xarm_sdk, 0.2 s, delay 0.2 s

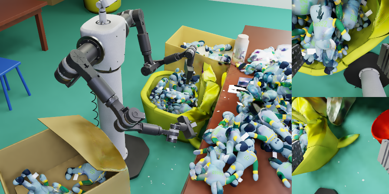R 599 -18 490, 24 77 -59, 60 -59 -53, 80. L 444 440 572, -12 12 -99, 39 -91 -16, 80. Camera 824 -1538 1767, -28 78 -56, 94 34 0
right.set_servo_cartesian([599.2, -18.3, 490.3, -137.9, -37.4, 16.7])
right.set_gripper_position(850)
left.set_servo_cartesian([444.2, 440.0, 571.9, -170.8, 3.2, 23.7])
left.set_gripper_position(847)

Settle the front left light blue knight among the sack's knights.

right.set_servo_cartesian([599.2, -18.3, 490.3, -137.9, -37.3, 16.8])
left.set_servo_cartesian([457.3, 427.1, 591.7, -172.4, 2.1, 21.8])
left.set_gripper_position(850)
